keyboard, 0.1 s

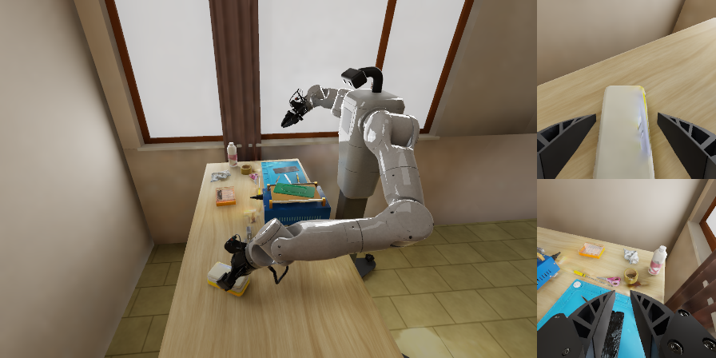R 86 399 1304, -75 56 -34, -43 -3 90, 20. L -133 619 504, -60 75 28, 41 -1 91, 89. Camera 663, 0 49 87, 100 0 0

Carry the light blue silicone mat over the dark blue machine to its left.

R> x1 L> d4 r17 w14 q1
